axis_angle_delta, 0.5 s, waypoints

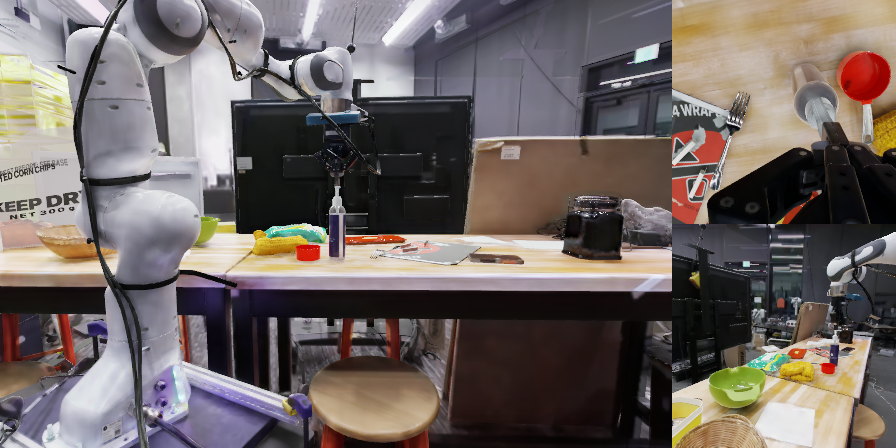R 505 -142 224, -1 0 -100, -23 97 0, 0. Camera -389 -572 237, 89 43 -13, 44 -90 -1

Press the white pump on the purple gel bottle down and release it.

position: -0.7 0.1 -3.0; rotation: 0.03 -0.59 -0.81 0.4
